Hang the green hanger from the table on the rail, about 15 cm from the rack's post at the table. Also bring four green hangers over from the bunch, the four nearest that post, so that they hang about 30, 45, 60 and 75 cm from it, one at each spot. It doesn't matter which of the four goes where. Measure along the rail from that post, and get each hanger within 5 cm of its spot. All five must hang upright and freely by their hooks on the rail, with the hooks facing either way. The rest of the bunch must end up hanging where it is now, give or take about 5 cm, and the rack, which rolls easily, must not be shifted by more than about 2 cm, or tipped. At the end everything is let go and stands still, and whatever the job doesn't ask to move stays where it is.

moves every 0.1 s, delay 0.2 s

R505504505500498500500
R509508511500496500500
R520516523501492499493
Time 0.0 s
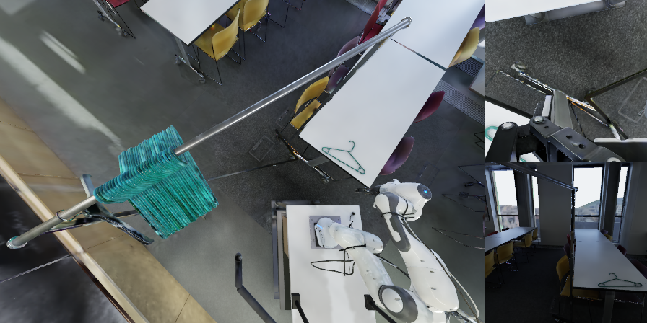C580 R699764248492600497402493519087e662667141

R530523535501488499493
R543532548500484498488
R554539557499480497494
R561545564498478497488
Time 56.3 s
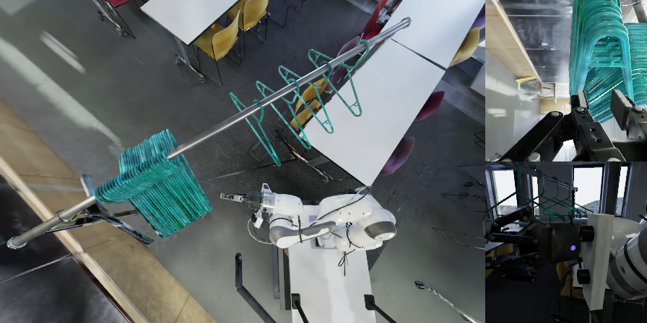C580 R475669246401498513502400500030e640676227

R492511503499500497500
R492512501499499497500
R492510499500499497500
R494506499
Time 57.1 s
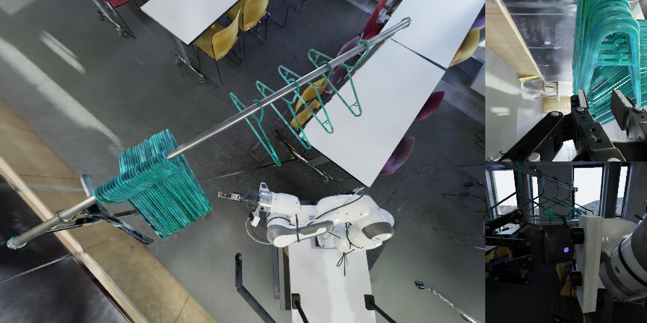C580 R473671247401499513501400501030e638677226

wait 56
R494500496
R487499491
R478498485
R470497481
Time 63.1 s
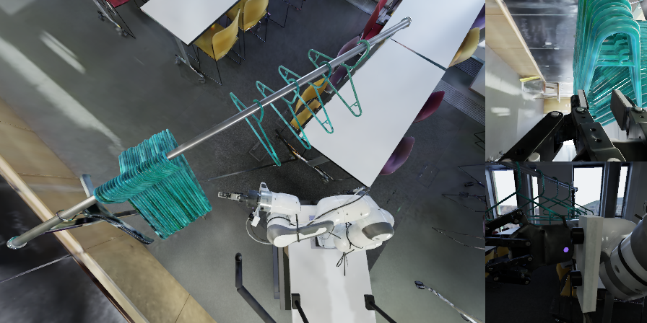C580 R473671247401500513500400501030e637677226

R469494482
R471492485
R480492493
R487493500
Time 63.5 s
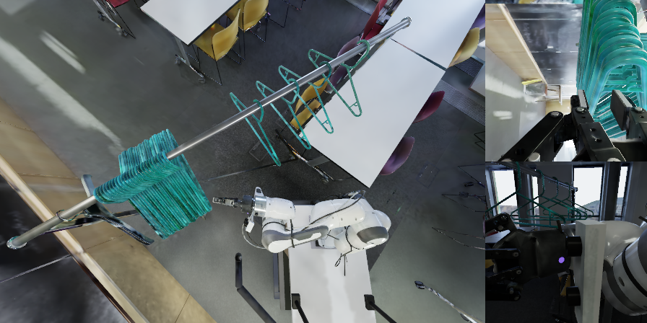C580 R467672241401501512499400502030e632677223

R492496504
R494499505
R494501504
R494502502
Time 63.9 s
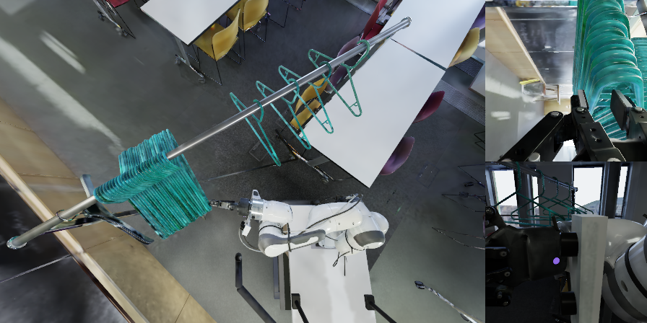C580 R464670239401500513501400502030e628677219

R494502500501500499470
R495501498501499499470
R497500498501499500473
R498500499500499500483
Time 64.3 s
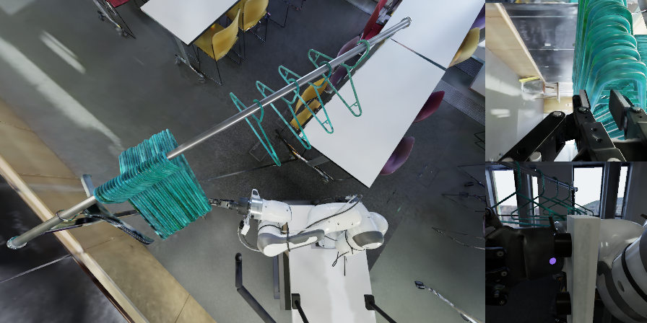C580 R463670240401500514500400501021e628677219

R499501501500499500493
R499501501500500500494
R503494502500500500494
R506487504
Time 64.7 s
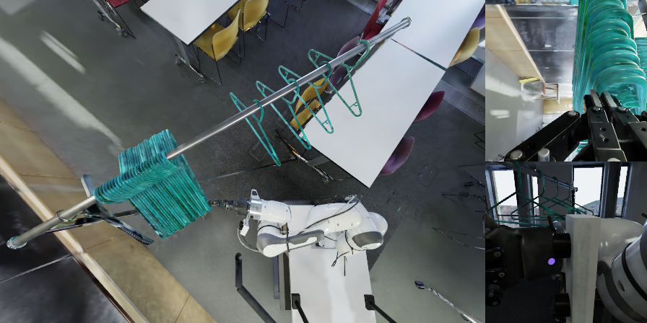C580 R462670239401500513500400501006e627677218

R518476506
R530467508
R546468514
R559475519
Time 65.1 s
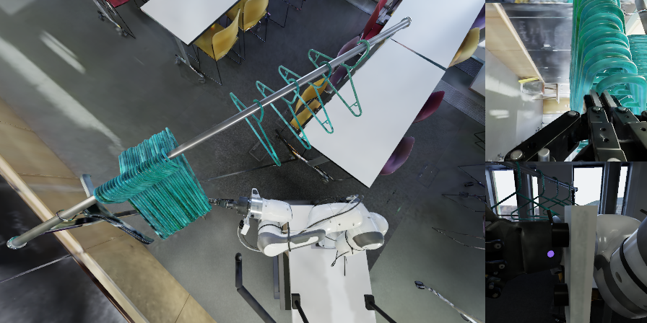C580 R463668241401500513501400501006e628677218

R568492526
R573504532500500496494
R575511534501500497494
R576511534
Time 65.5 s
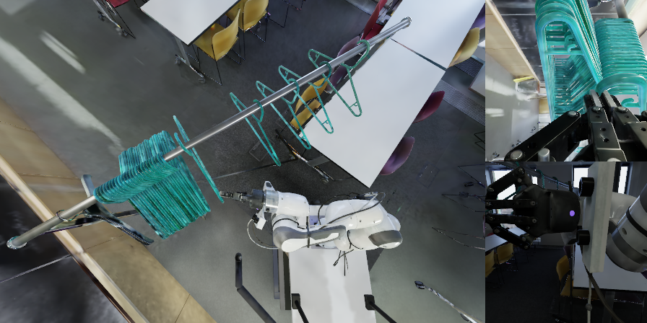C580 R479655250401498514503400501006e644672222

R568512530
R561513527
R541519516500497502494
R523524506501497503494
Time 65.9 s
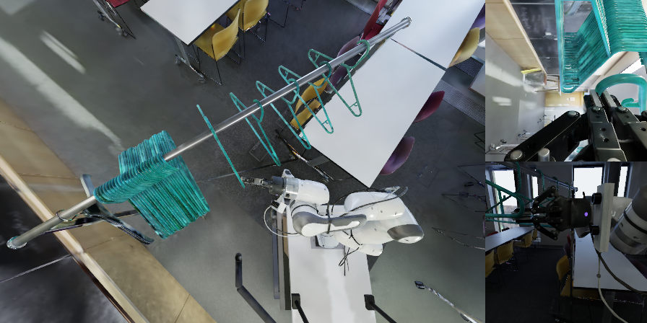C580 R499659264401502516498400501006e663671227

R510523497501497503494
R505520494501498503494
R504509495501499504494
R504502496501500504494
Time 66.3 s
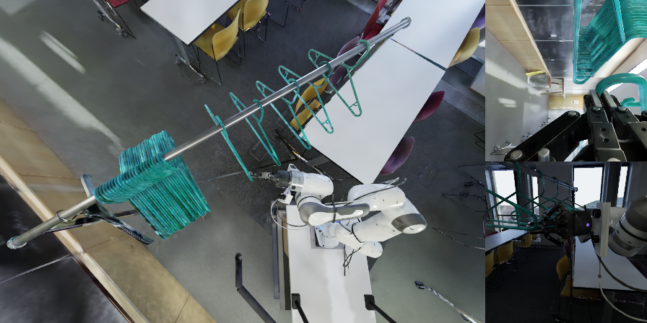C580 R506668269401503513497400502006e671676234

R505497497501501504494
R505496497501501504494
R505496498501502503494
R504496498501501503494
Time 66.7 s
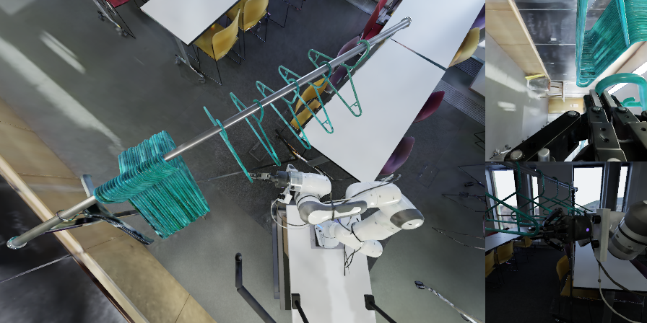C580 R505671268401503512497400502006e671679236

R503495498
R502494498
R501495499
R501496499
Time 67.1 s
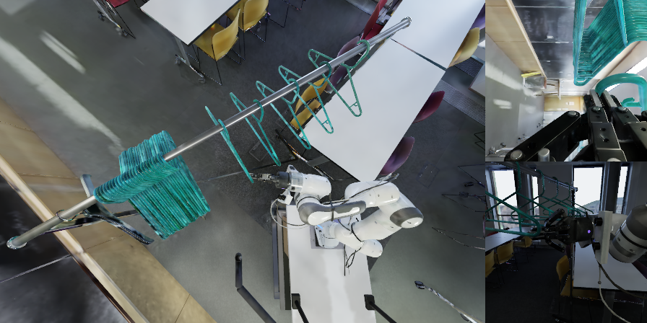C580 R506671268401501513499400500006e672680237

R500497499
R500498499
hold
hold
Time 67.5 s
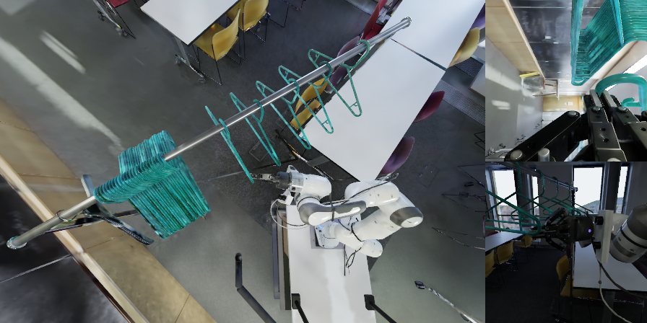C580 R507670268401500513501400501006e672680238

R500500501500500500524
R500500501500500500524
R500500501500500500523
R500500501500500500520
